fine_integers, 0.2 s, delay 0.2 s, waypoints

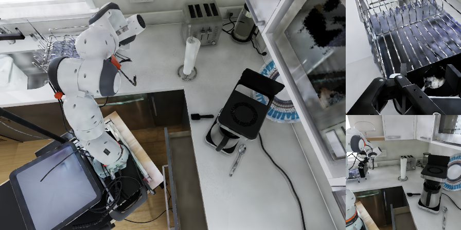R 303 543 222, -57 60 -57, 78 62 -13, 59. Camera 149 -369 1008, 24 32 -92, 79 -61 0
30321,54268,22174,-10193,-19465,-3731,5888

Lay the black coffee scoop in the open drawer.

31309,51864,28451,-10724,-20473,-3419,5943
